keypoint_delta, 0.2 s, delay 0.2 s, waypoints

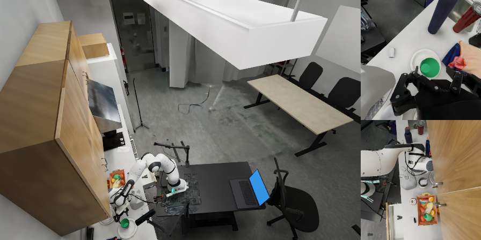R -534 1866 644, 33 84 -43, -54 -20 -82, 88. Camera 2001, 0 67 74, 100 0 0

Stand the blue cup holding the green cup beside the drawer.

R478513494521488520515510510
